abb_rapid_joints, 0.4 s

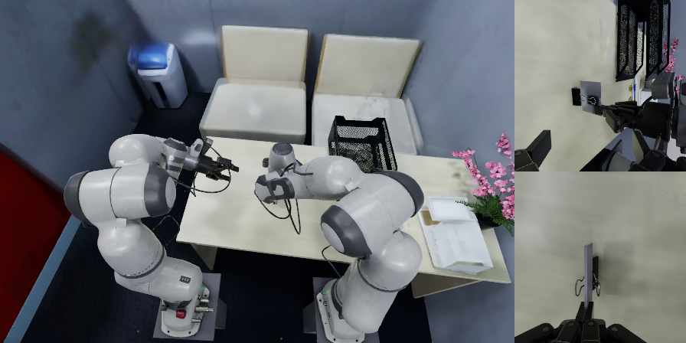R joints 66 8 -32 -142 10 148 20, 399 -48 87, 0 1 -100, 7 -100 -1, 3. L joints -10 5 15 -139 -67 109 51, 444 134 188, -3 -87 -50, -1 -50 87, 88. Camera -145 -3 1163, 53 4 -85, 4 -100 -2
T_ROB_R: MoveAbsJ [65.6,7.6,-32.5,-142.2,10.3,148.2,19.8], vmax, fine, tool0;
T_ROB_R: g_MoveTo 2.9;
T_ROB_L: MoveAbsJ [-9.5,5.0,14.7,-139.4,-66.7,109.5,50.7], vmax, fine, tool0;
T_ROB_L: g_MoveTo 88.2;

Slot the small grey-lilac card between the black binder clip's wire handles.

T_ROB_R: MoveAbsJ [65.4,8.5,-32.1,-142.2,11.3,149.1,19.0], vmax, fine, tool0;
T_ROB_R: g_MoveTo 0.0;
